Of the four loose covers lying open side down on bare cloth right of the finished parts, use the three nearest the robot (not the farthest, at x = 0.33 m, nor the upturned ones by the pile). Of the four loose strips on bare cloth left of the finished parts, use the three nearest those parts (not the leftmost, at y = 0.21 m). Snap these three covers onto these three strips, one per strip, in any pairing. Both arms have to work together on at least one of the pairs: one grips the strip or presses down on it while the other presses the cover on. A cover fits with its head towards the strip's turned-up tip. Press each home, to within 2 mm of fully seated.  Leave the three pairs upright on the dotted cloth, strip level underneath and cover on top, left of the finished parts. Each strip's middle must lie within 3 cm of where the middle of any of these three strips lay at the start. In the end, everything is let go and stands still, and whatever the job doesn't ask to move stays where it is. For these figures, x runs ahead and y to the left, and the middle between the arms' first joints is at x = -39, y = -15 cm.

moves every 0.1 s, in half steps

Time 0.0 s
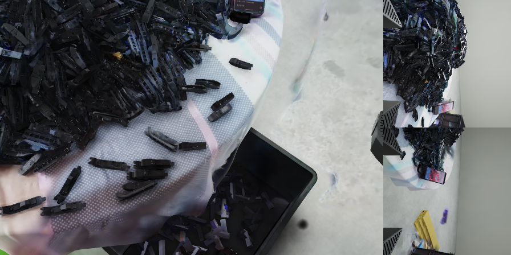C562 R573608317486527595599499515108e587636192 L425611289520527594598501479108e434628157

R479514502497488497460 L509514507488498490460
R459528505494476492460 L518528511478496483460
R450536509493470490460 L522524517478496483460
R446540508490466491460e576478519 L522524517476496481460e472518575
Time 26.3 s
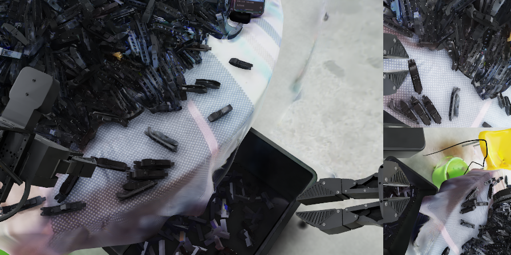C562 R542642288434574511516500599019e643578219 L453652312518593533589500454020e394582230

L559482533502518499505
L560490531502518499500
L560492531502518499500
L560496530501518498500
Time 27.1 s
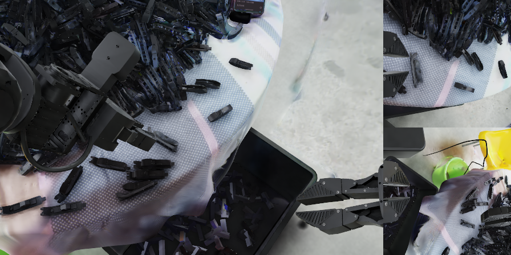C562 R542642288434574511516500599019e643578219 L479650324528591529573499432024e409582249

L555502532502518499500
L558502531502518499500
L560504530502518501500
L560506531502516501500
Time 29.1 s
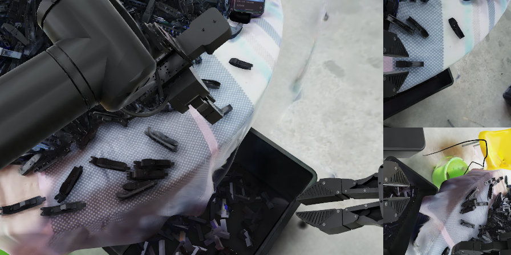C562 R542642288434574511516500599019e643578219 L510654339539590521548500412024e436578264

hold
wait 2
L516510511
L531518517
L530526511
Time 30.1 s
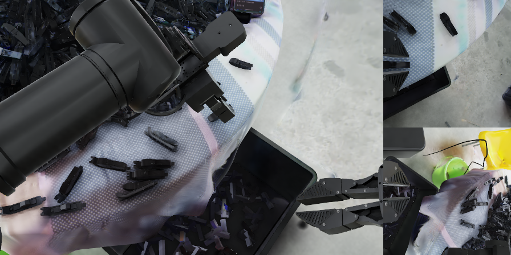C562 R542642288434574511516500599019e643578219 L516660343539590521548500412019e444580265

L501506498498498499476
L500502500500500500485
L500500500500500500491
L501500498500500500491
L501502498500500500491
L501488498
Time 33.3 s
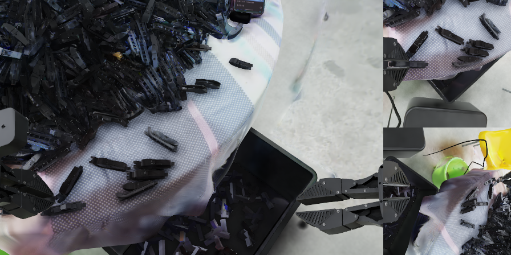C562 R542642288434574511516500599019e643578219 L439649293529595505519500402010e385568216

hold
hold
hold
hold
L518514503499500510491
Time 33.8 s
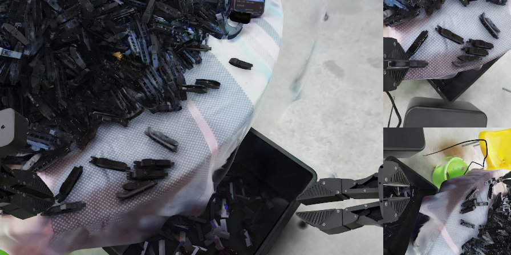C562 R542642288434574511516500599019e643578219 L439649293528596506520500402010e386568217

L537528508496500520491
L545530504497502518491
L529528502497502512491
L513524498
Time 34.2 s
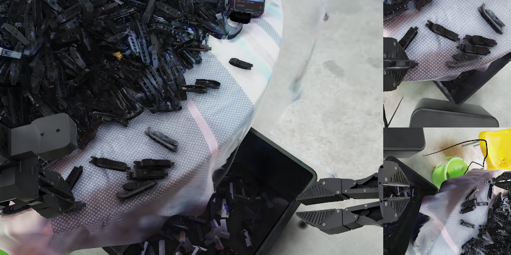C562 R542642288434574511516500599019e643578219 L446654294518598504519500402010e389568227

L504522499
L500520500
L502520501
L499520496
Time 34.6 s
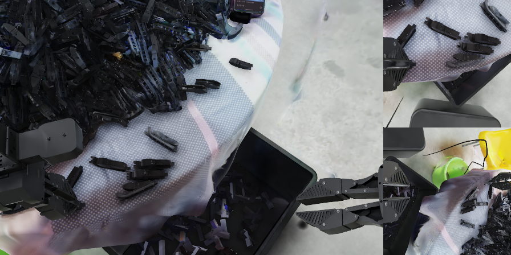C562 R542642288434574511516500599019e643578219 L446658294517598504519500402010e390569228

L499522489
L498522487
L499522483
L499518483498500493491
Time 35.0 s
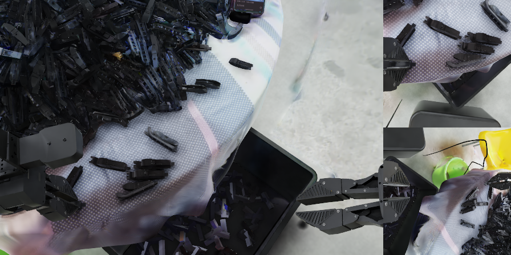C562 R542642288434574511516500599019e643578219 L446659294519598506519502402010e389570226

L498516485499500487491
L496514484499498483491
L496514484500498479491
L498506491496498491491
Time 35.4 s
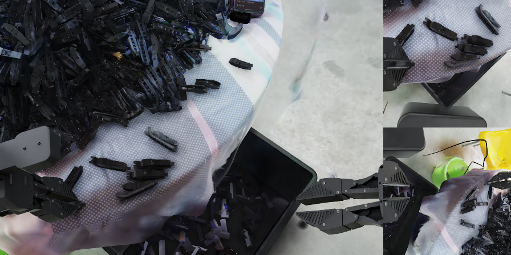C562 R542642288434574511516500599019e643578219 L446659294530595508519503402010e387571220

L500500500493500502491
L502492501
L499484502
L499486502
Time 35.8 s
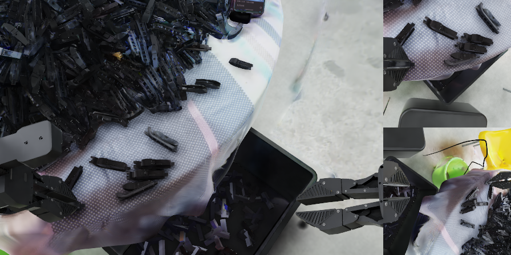C562 R542642288434574511516500599019e643578219 L446657293529595505519500402010e387570222

L499494504
hold
hold
L499510502
L499520502
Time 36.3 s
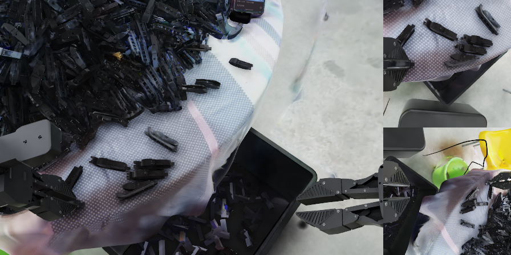C562 R542642288434574511516500599019e643578219 L446658294529595506519500402010e387570222

L500518500500500500514
L501508498500500500510
L501504498500500500507
hold
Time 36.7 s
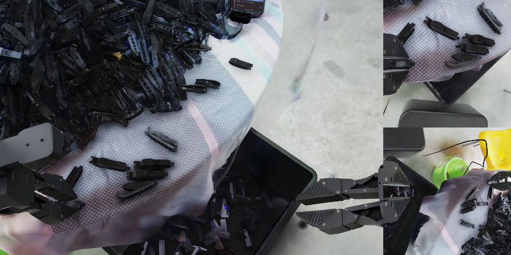C562 R542642288434574511516500599019e643578219 L446659294529595506519500402019e387570222

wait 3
L498478499
L494456498
L489440503
L485438502
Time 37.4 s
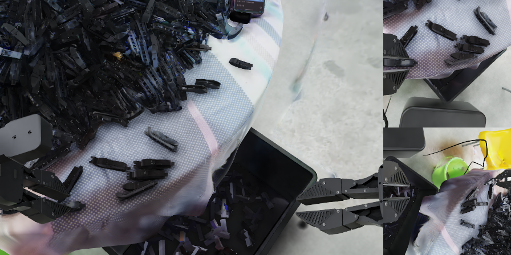C562 R542642288434574511516500599019e643578219 L445653293529595505519499402019e386569220

L480438503
L477440502
L485464502
L495486505
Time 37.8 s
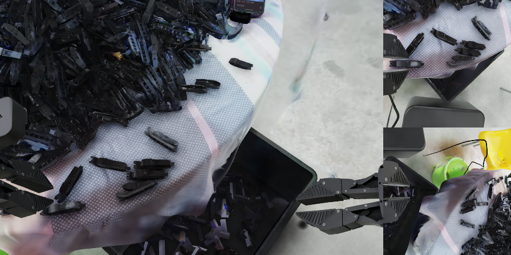C562 R542642288434574511516500599019e643578219 L441642293529595506519500402019e385567216

L500498500
hold
hold
hold
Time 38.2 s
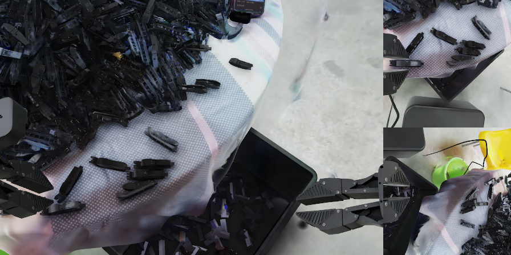C562 R542642288434574511516500599019e643578219 L441642292529595506519500402019e385567216

hold
hold
hold
hold
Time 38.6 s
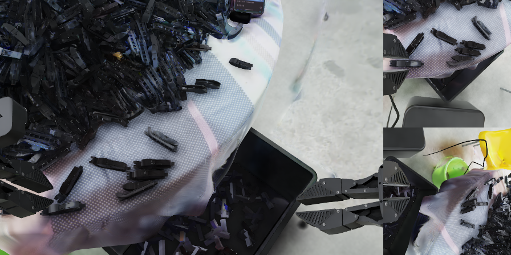C562 R542642288434574511516500599019e643578219 L441642293529595506519500402019e385567216

hold
hold
hold
hold
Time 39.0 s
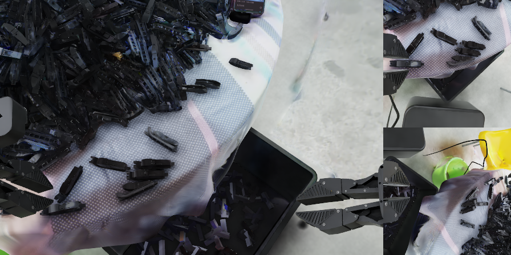C562 R542642288434574511516500599019e643578219 L441642293529595506519500402019e385567216

done
